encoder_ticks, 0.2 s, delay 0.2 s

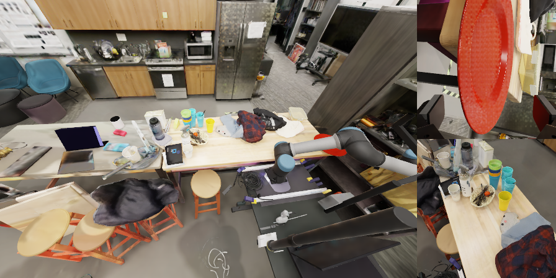R joints -293 -36 47 -37 -53 107, -657 -23 66, 43 -83 -35, 16 -31 94, 76. Camera 662 436 980, -11 -65 -75, -99 16 0
-1289,1637,2582,1627,1440,3260,76

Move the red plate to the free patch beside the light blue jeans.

-1299,1668,2606,1664,1449,3200,65
